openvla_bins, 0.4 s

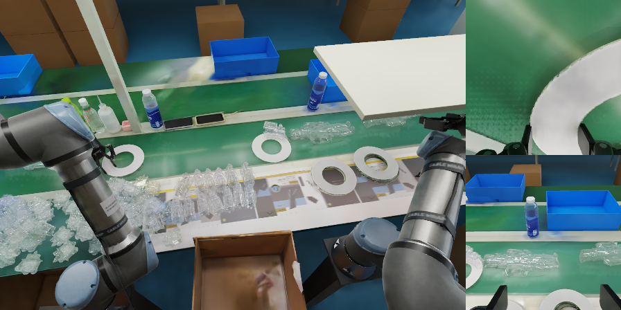R 623 -115 781, -13 -30 95, 99 -12 9, 88. L -572 62 1166, 39 79 47, 63 -60 49, 48. Camera 960, 0 -63 -77

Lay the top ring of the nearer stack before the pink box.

128 128 128 128 128 128 255 128 128 128 128 128 128 193
